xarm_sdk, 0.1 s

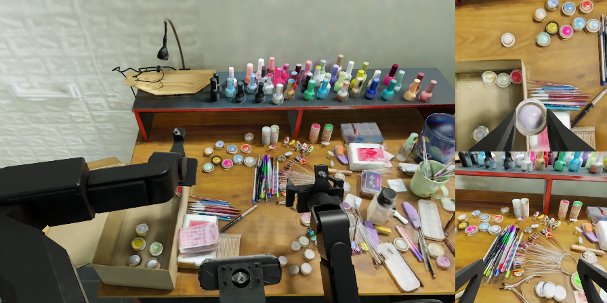R 446 -227 158, 95 1 -32, 1 -100 1, 99. L 483 107 178, 49 -9 -86, -19 -98 0, 32. Camera -42 19 855, 66 -4 -75, -9 -100 -2
right.set_servo_cartesian([445.6, -227.1, 158.5, 177.3, -71.4, 3.2])
right.set_gripper_position(844)
left.set_servo_cartesian([483.5, 106.7, 178.2, -180.0, -30.2, -10.8])
left.set_gripper_position(270)

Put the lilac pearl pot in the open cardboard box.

right.set_servo_cartesian([445.6, -227.0, 158.5, 177.3, -71.4, 3.3])
right.set_gripper_position(838)
left.set_servo_cartesian([456.2, 130.3, 168.0, -180.5, -29.8, -10.7])
left.set_gripper_position(0)
